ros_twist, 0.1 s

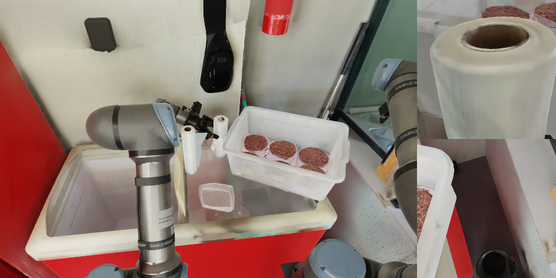R 345 -631 372, 29 -9 -95, -29 -96 0, 88. L 650 -81 124, -23 -88 -42, -97 26 0, 66. Camera -204 62 856, 74 -8 -67, -11 -99 0

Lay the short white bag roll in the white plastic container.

right_twist: {linear: {x: 0.000, y: 0.000, z: 0.000}, angular: {x: 0.00, y: 0.00, z: 0.00}}
right_gripper: {position: 0.088}
left_twist: {linear: {x: 0.004, y: 0.028, z: 0.133}, angular: {x: 0.32, y: -0.11, z: -0.06}}
left_gripper: {position: 0.026}
